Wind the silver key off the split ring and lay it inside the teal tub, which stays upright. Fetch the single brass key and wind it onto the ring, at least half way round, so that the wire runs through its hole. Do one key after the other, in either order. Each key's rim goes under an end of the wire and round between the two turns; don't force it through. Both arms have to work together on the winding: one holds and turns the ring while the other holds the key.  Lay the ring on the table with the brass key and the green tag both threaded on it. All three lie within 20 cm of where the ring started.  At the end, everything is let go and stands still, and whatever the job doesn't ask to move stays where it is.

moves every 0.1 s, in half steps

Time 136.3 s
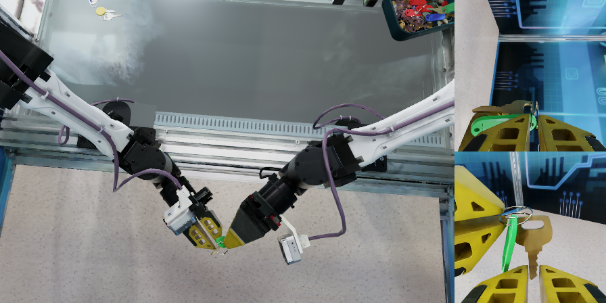C578 R496642233561501421421505439005 L499630235426502432498400499005

R502508502 L502496498
R502508502 L502496498
R500508502 L502496498
R500508502
R500506502
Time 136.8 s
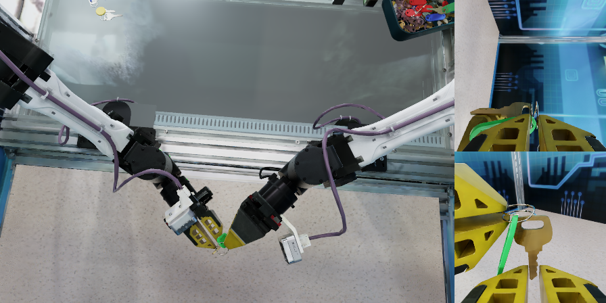C578 R496642233562501422422505438005 L499630235427502432498400499005

R500506502
R498506500
R498506500
R498506500
R500504502
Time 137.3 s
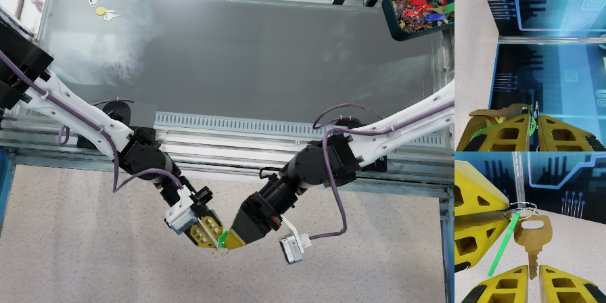C578 R497642233562501422422504438005 L499630235427502431499400499005

R500506502
R498504500
R498504500
R498504500
R500504502
R498504500
R498504500
R498504500
R498504500
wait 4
R500498500500502500495 L500502500
L498502500500502500495
R496496498500508498495 L496504500500506500495
